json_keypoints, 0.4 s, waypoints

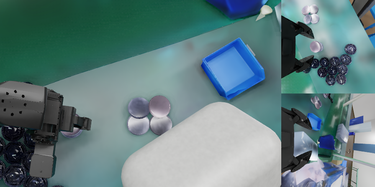R 259 -455 216, 75 28 -60, 37 -93 1, 92. L 287 202 69, -1 1 -100, 42 91 0, 75. Camera 143 50 1091, 15 -5 -99, -32 -95 0
{"right": {"points": [168.9, -489.1, 288.3, 238.1, -402.7, 215.4, 279.2, -507.3, 217.1]}, "left": {"points": [287.9, 201.0, 188.6, 307.3, 244.6, 68.8, 267.2, 158.7, 68.5]}}

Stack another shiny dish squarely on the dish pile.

{"left": {"points": [342.9, 70.5, 170.5, 348.2, 118.3, 50.6, 351.3, 22.8, 50.7]}}
